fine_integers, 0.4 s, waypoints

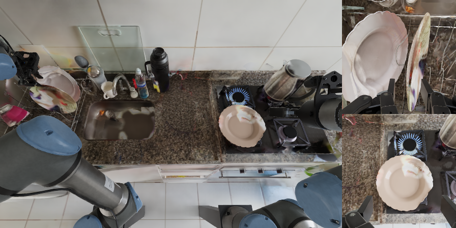R 370 -372 424, 50 1 -87, -1 -100 -1, 88. L 623 648 278, 15 6 -99, -99 -4 -15, 36. Camera 114 6 915, 45 0 -89, 0 -100 0
37042,-37153,42437,-30242,252,-8101,8759,62260,64773,27839,-21635,20647,-1006,3639

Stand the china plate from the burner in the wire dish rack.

37043,-37153,42436,-30242,252,-8100,8760,62111,64526,29624,-21603,20635,-1014,3679
